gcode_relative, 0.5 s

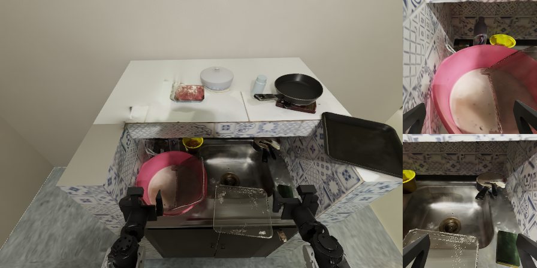R 451 -244 431, 94 1 -34, 1 -100 0, 89. L 453 256 415, 93 2 -35, 2 -100 0, 89. Base. Camera 159 60 1032, 69 0 -72, 0 -100 0

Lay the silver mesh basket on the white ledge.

M100 (base) 24.9 0.0 0.0
